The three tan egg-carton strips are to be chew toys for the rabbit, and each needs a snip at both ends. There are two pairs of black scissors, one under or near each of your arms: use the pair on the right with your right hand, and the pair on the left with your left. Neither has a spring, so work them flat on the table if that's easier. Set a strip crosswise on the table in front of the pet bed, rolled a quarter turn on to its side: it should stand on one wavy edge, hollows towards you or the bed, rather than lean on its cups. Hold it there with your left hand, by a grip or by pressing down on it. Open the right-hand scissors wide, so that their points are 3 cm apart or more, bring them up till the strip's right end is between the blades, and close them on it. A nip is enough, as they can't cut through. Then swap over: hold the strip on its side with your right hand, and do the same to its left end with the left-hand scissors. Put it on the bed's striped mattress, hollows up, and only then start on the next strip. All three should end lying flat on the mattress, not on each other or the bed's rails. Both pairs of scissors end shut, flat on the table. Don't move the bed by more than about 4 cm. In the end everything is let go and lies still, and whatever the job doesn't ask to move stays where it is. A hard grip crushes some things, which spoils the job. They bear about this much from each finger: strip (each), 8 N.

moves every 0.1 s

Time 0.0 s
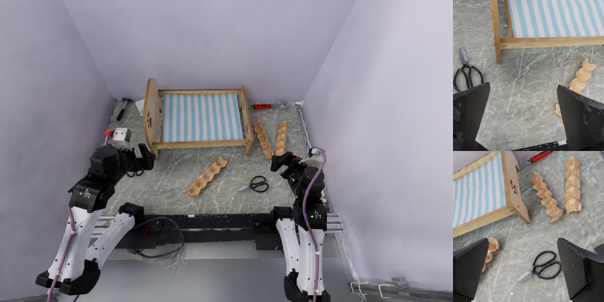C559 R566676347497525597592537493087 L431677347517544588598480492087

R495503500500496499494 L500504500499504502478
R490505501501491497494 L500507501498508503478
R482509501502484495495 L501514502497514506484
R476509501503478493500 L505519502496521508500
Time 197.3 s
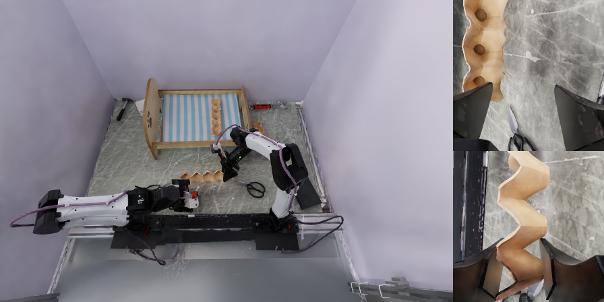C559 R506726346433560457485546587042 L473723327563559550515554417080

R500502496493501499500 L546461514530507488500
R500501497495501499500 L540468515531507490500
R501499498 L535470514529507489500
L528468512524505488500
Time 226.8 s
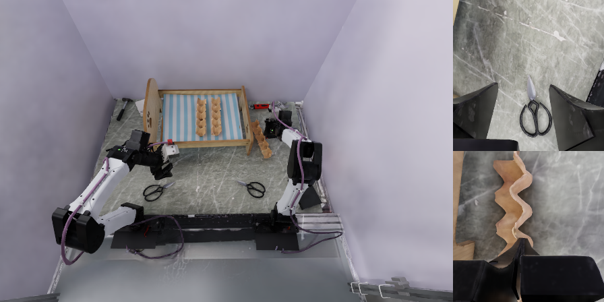C559 R565731417473569567596512526000 L452708347565572525535500406066

R515525500496498498500
R511524498496498498500
R506522497495497499500
R501520495495497500500
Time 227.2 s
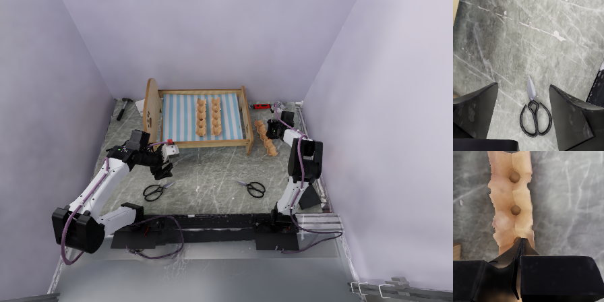C559 R569734418475570567596511525000 L452708347565572525535500406066

R501514496497497500500
R499500496498497499500
R498489496498497499500
R495476495498498497540
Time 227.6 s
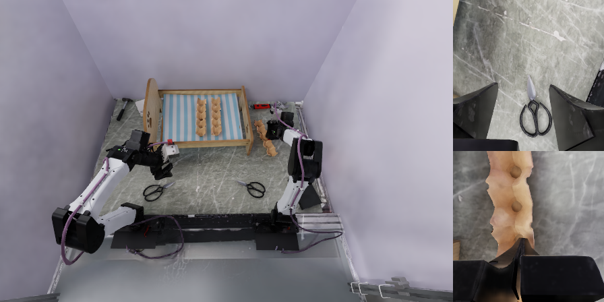C559 R569735417474572565596512525004 L452708347565572525535500406066

R494462497500498495540
R492453497503498492540
R492449496505498488540
R496462496504499490538
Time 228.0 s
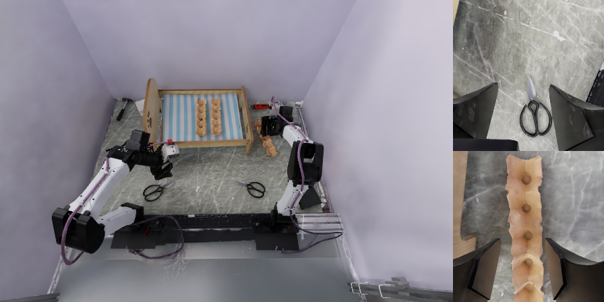C559 R565724416476572565596506528067 L452708347565572525535500406066

R501477497502500492524
R505490498500501495500
R506496497499501496500
R505494499500501497500
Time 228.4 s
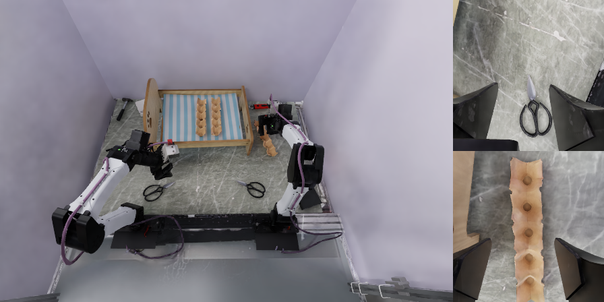C559 R565722416479573565596503527080 L452708347565572525535500406066

R504493500501500497500
R503492501
R502493502
R501494501
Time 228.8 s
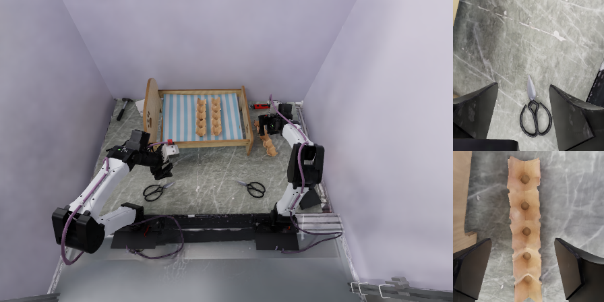C559 R566721416480573565596501528080 L452708347565572525535500406066

R500495501
R500496500
R499497500
R499499500
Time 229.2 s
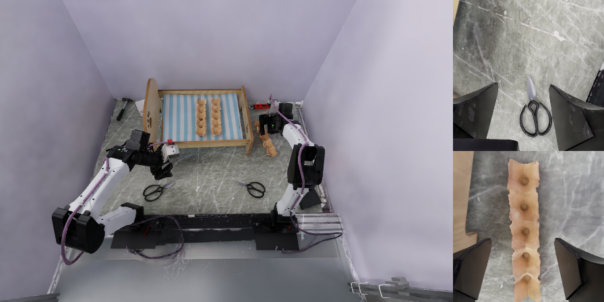C559 R566720416480573566596501528080 L452708347565572525535500406066

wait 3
R501510502500499501500
R503519503500498500500
R503529503
R502540502
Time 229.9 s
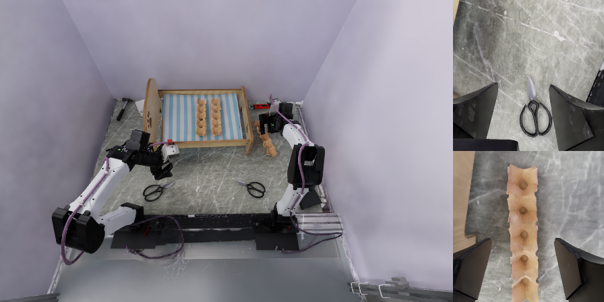C559 R566719417480571568596499529080 L452708347565572525535500406066

R500542499497498501500
R500546497496499501500
R500543497496499501500
R500541497497499502500
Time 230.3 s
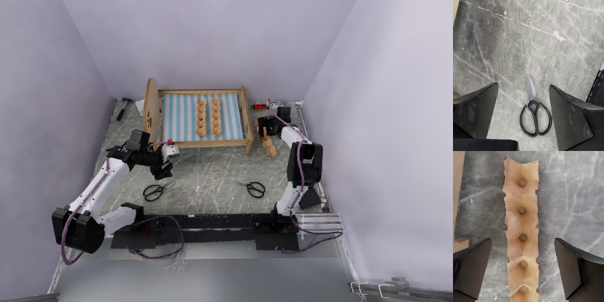C559 R566726417480571568596499529080 L452708347565572525535500406066

R500538497497499502500
R500536496497499502500
R500534495497499501500
R500533495497499501500
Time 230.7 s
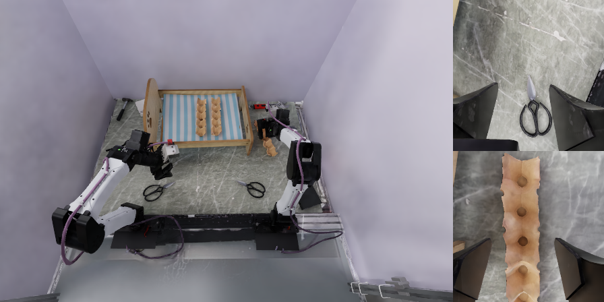C559 R566730418480570568596499529080 L452708347565572525535500406066

R500535494496499501500
R500535494496499501500
R500536493495499501500
R501532493495499501500
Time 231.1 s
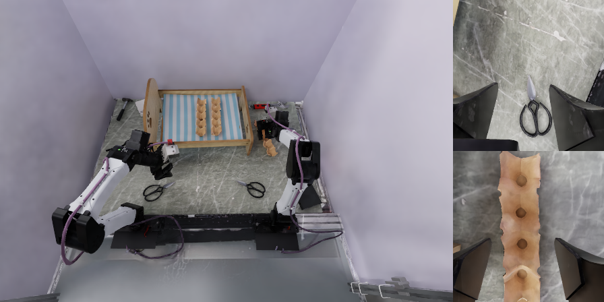C559 R566732418480570569596498529080 L452708347565572525535500406066

R500529492495499501500
R500527492496500502500
R500526492496500502500
R500526491495500502500
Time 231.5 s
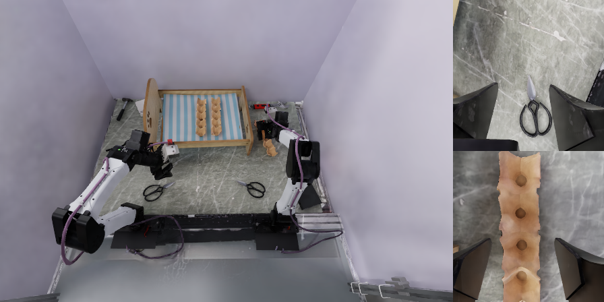C559 R566733418480570569596498530080 L452708347565572525535500406066

R500525491495499502500
R500523492495500502500
R501516494497500501500
R502505499
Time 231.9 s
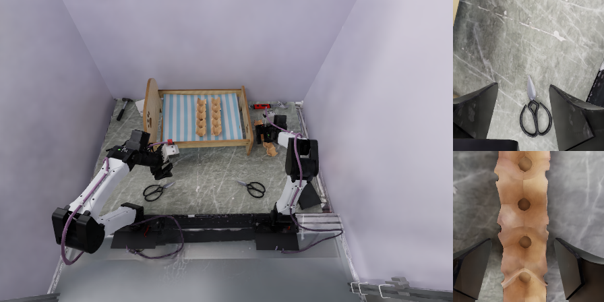C559 R565740416479573565595501530080 L452708347565572525535500406066

R502498502
R502496503
R501497501
R500498500
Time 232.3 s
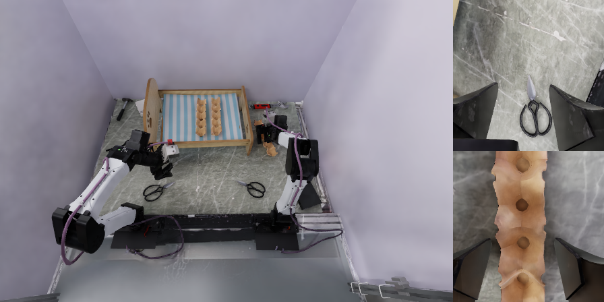C559 R566740416479572566595501530080 L452708347565572525535500406066

R500498500
R500498500
R500498500
R500498500
R500498500
R500498500
R500498500
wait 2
R500498500500500500469
R500498500500500500469
R500498500500500500477
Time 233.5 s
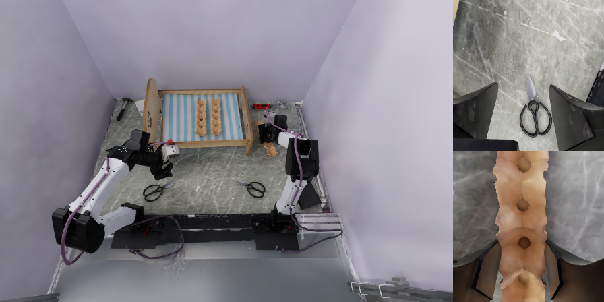C559 R566740416479572566595501530051 L452708347565572525535500406066

hold
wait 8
R500485500 L500500499500500500510
R500472501 L500500499500500500510
R500458501 L500500500500500500507
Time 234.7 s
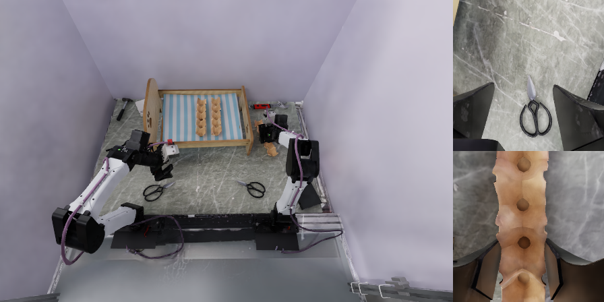C559 R566737415479574564595501530051 L452708347565572525535500406076

R500447502503499499500
R500458501
R499462494501498499500
R498466490500497498500
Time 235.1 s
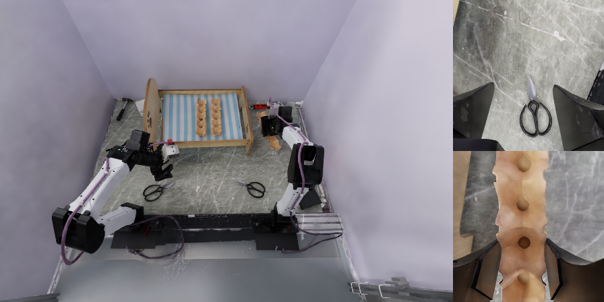C559 R566722415479571567595500530051 L452708347565572525535500406076

R498465488500496498500
R498468492502496498500
R498469494503496498500
R498475495502496498500
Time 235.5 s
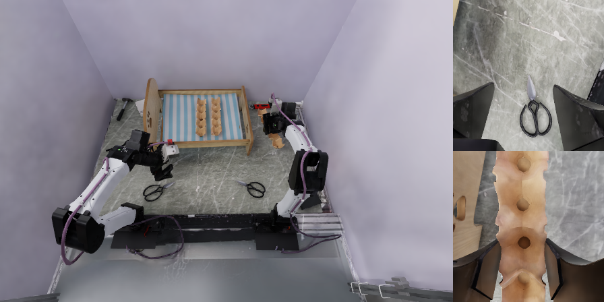C559 R566713412478571567595498532051 L452708347565572525535500406076

R497479495501496498500
R497480497502496498500
R497482498502496498500
R497484499502496499500
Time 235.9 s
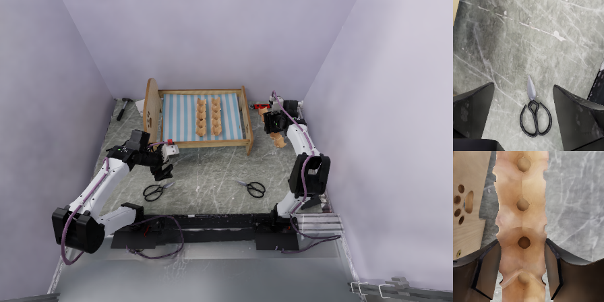C559 R566708410478571567594497534051 L452708347565572525535500406076

R497485500503497499500
R497486501503497499500
R497486501503497499500
R497486502503497499500
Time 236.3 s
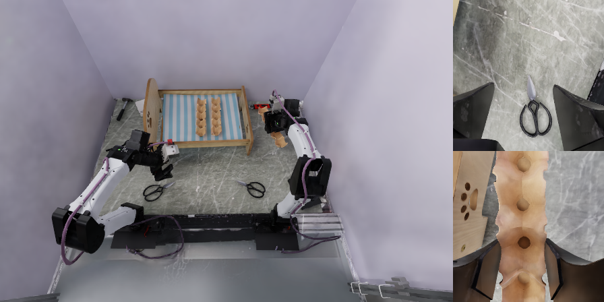C559 R566705409478571567594497535051 L452708347565572525535500406076

R497488503503497499500
R497491503503497499500
R497493504502498499500
R498494505502498499500
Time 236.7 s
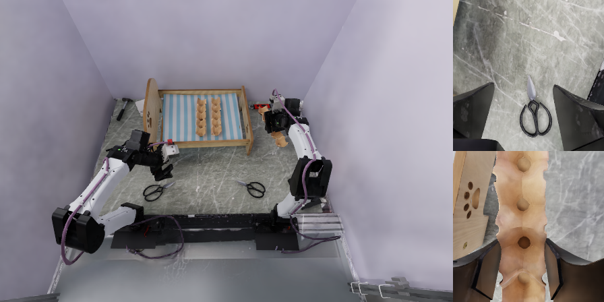C559 R566704408477571567593496536051 L452708347565572525535500406076

R498494505502498500500
R498494506503498500500
R498496505
R498498504
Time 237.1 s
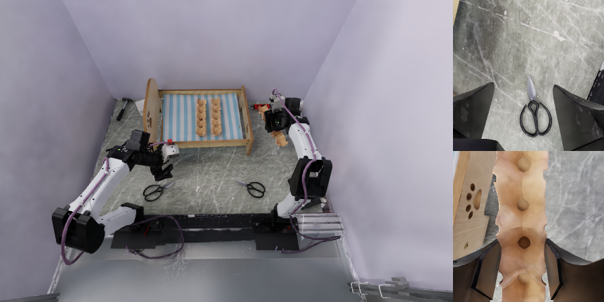C559 R565703409477570567593496537051 L452708347565572525535500406076

R499498504
R499499504
R500499504
R500500503
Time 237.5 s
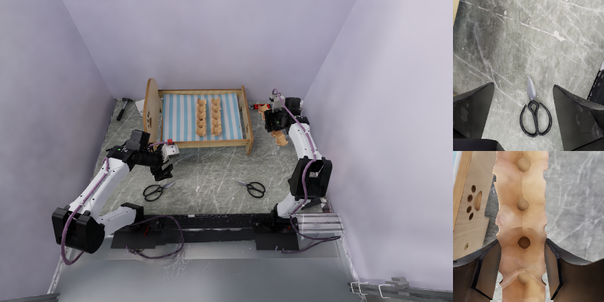C559 R565702409476569568593495537051 L452708347565572525535500406076

R500500502
hold
hold
hold
R500502500
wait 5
R500488495500499499500
R499474489502497498500
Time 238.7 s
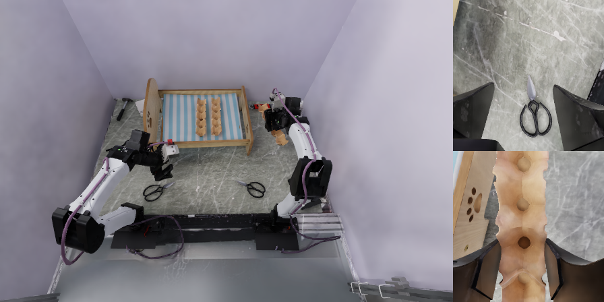C559 R565701410476569569593495537051 L452708347565572525535500407076

R498461484503495497500
R498465482502496497500
R496463474503493496500
R494465468504491495500
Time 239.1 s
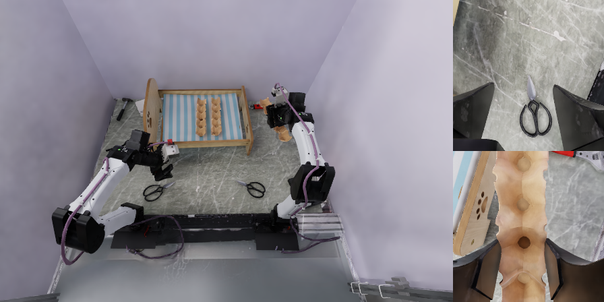C559 R565691408476566572591491539051 L452708347565572525535500407076

R492465462504489494500
R493473469503491496500
R490482464506488494500
R486493459507485492500
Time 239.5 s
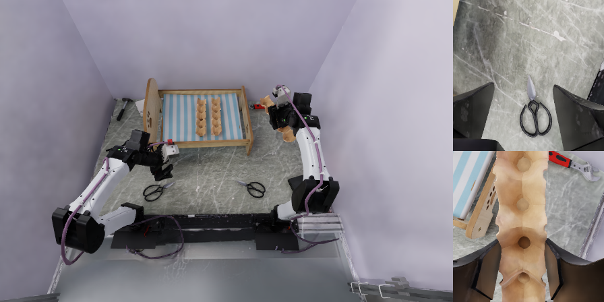C559 R564680400473561574587482547051 L452708347565572525535500407076

R487502460505486493500
R482511461507484492500
R479520465509483491500
R480527470506485492500
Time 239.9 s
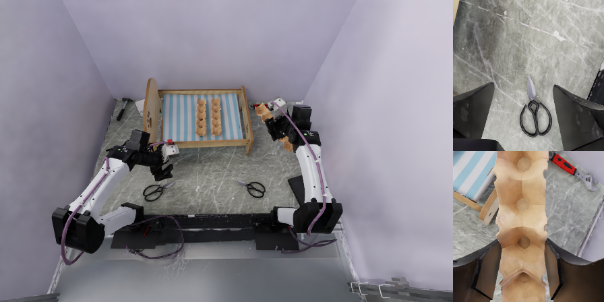C559 R559681388467557575578472556051 L452708347565572525535500407076

R475526473508485492500 L505501502497502498500
R473520478511485492500 L509502504494503497500
R472522479511485492500 L511502505493504496500
R470523480511486491500 L517500506491506493500
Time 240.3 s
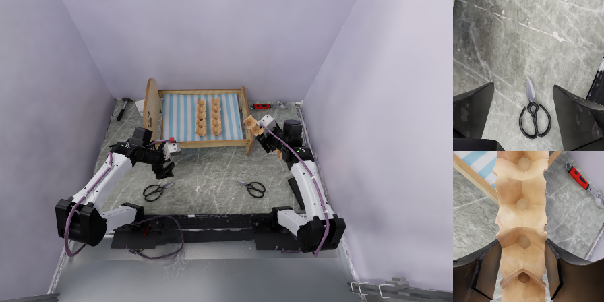C559 R550687379458553573565462565051 L453710349565573520535495406076

R471522484512488491500 L521498506489508491500
R470525485511489491500 L523498507488509490500
R470527485511489491500 L524499505487511490500
R471525487512490491500 L525499502486511490500
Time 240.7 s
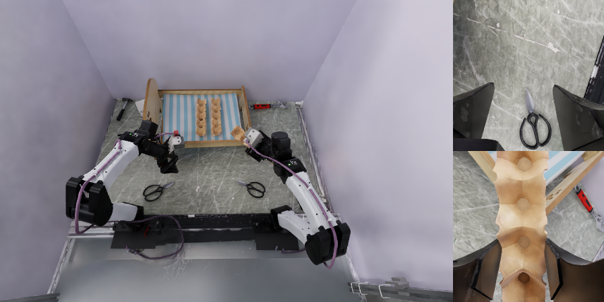C559 R538694373449549571551451571051 L458711354571570508529482406076

R470525488512491491500 L526498501486512489500
R469525489513491491500 L526498499485512489500
R468525490513492492500 L526498497485512489500
R469524491513492492500 L526498496485512489500
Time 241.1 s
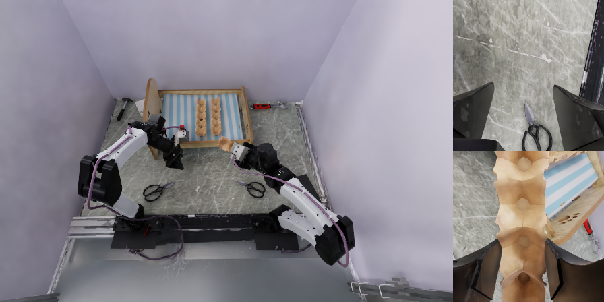C559 R526701368442546567536440572051 L464712358576565494520468407076

R480517496511496494500 L520496493488510491500
R479518497510496494500 L517495492489509492500
R477521496510496494500 L515494490490508492500
R469527491511493492500 L516494492489508492500
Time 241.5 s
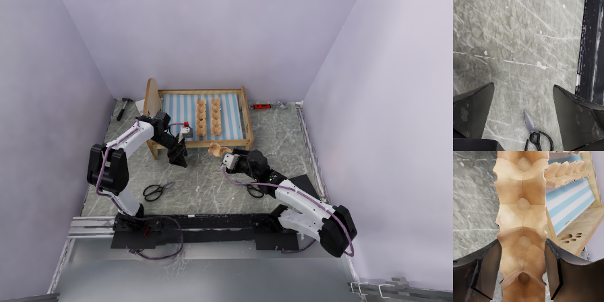C559 R518704366439542567528433568051 L468712360578561485513461409076

R478524492509494493500 L514496490490507493500
R479521494510495494500 L510496489492505495500
R477518495511495495500 L507495487494504496500
R470523491512493494500 L505493488496503496500
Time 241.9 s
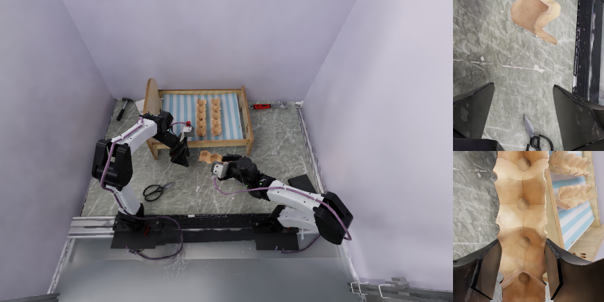C559 R508710363435541564517426565051 L470713361579558480509457410076

R477522491509494494500 L505494489496503496500
R479520493510495495500 L505494490497503496500
R480514495511495496500 L505495491497502497500
R477517492511494496500 L503496494498501498500
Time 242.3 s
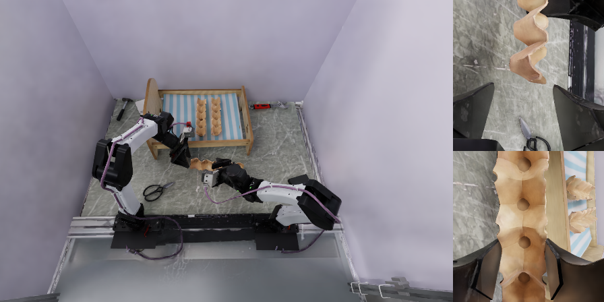C559 R496717359430540559504420560051 L471712358580555477506454411076

R481518491509494495500 L501498497
R490513494508497497500
R493509496507498497500
R495509497506499498500
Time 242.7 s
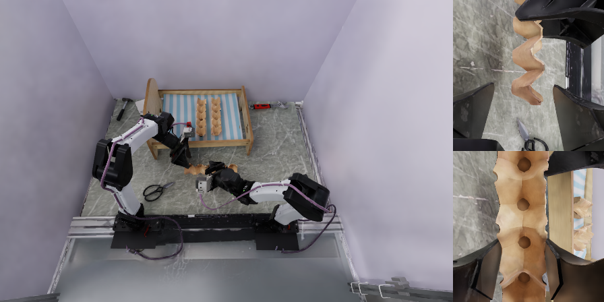C559 R490720357427538557498416555051 L471711358581554476505453412076

R496511496505499497500
R497511496504499497500
R498509496503499497500
R498507496503500498500
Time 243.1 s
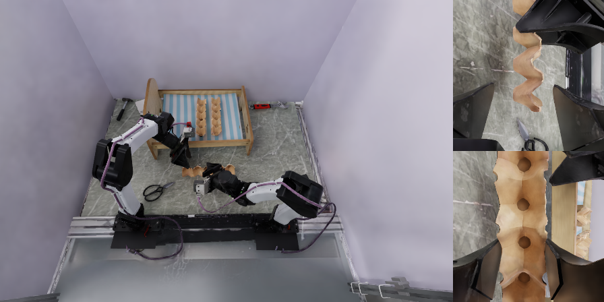C559 R487722356426538555495415552051 L471711358581554476505453412076

R497508496503500497500
R498508497503500498500
R500505499503500498500
R501502501
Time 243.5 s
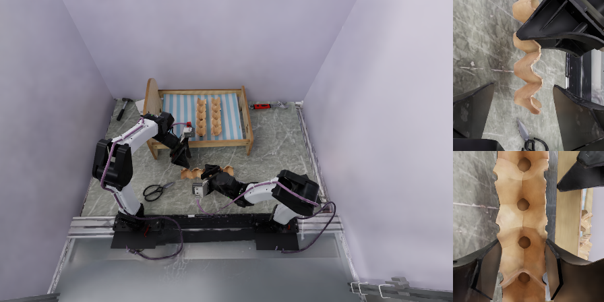C559 R486724355426539555492414551051 L471711358581554476505453412076

R502500501
R503501500
R503502500
R503503500
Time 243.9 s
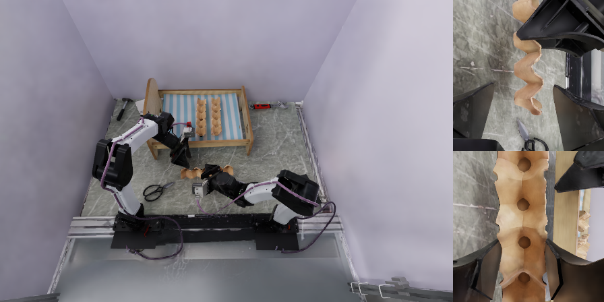C559 R486723355426538555492414550051 L471711358581554476505453412076

R503503500
R503503499
R503504499
R503504499
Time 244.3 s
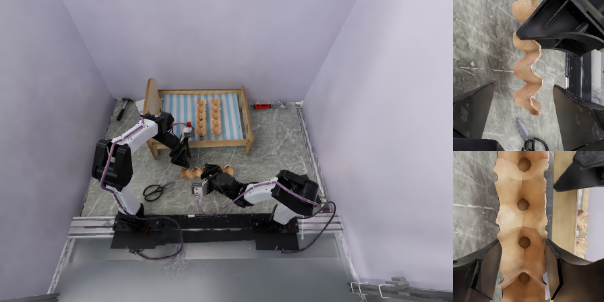C559 R486723355426537556493413549051 L471711358581554476505454412076

R503504499
R503504499
R503504499
R502503499
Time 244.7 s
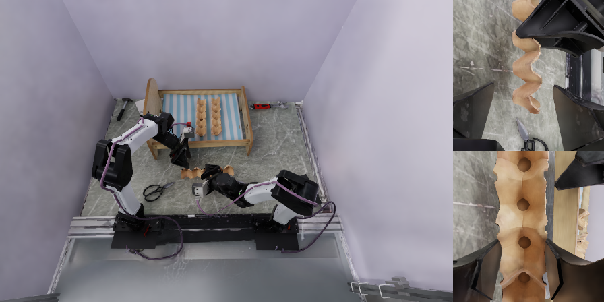C559 R486723355426538556493413549051 L471711358581554476505453412076

R501502499
hold
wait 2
L503507495500502499500
L506514490500503497500
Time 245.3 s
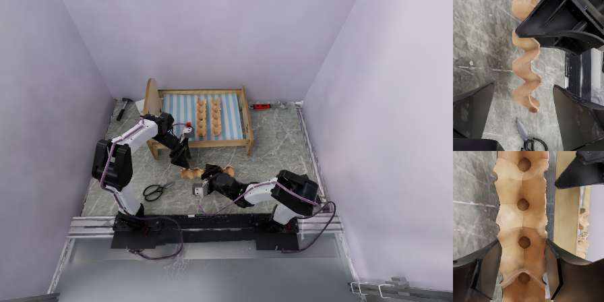C559 R486724355427538556492413549051 L471712357581554476505453412076

L507521486500503497500
L510522486501503497500
L511513493503502496500
L511510496504502496500
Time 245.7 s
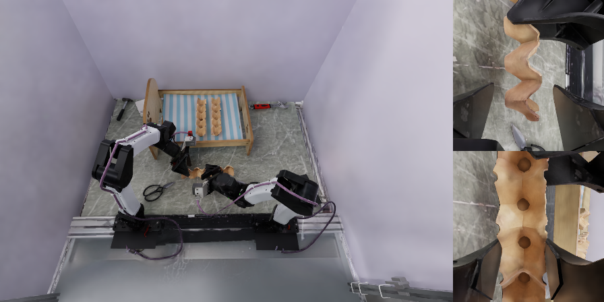C559 R486724355427538556492413549051 L471720352580554473504451413076

L511509498504501496500
L510510495503501496500
L510507496502501497500
L509505498502500497500
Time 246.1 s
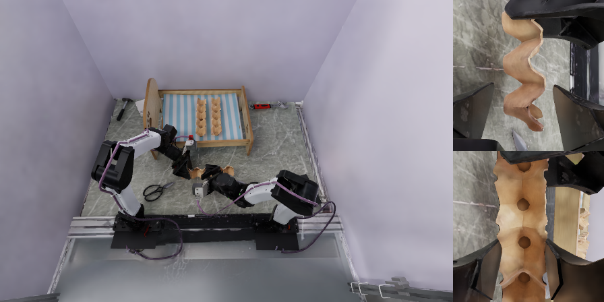C559 R486724355427538556492413549051 L472724350580554474503452412076

L509503499502500497500
L508504497501501497500
L508505497501501497500
L508505497501501497500
